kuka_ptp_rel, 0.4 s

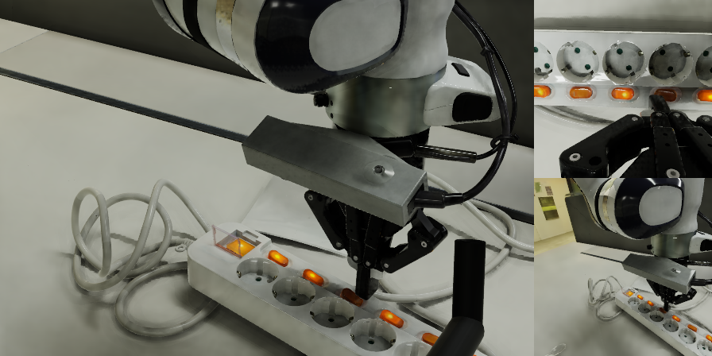R joints -15 36 -6 -115 9 150 -18, 560 -222 60, 0 0 -100, 17 99 0, 0. Camera 48 -401 503, 74 41 -53, 48 -88 0

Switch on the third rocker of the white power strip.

PTP_REL {A1 0.41, A2 -5.51, A3 -0.73, A4 -0.40, A5 -1.12, A6 -5.16, A7 0.63}
GRIP(55.2)
